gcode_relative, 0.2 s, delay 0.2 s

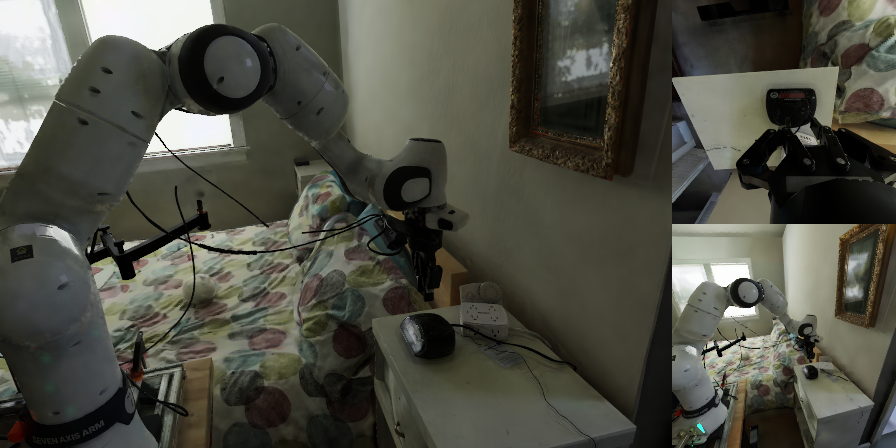R 631 236 137, 2 1 -100, 10 99 1, 37. Camera 262 -519 602, 21 92 -33, 97 -24 -6

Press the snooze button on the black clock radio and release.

G91 G1 X-0.2 Y-0.1 Z-1.0 A0.0 B0.0 C0.0 S84.6
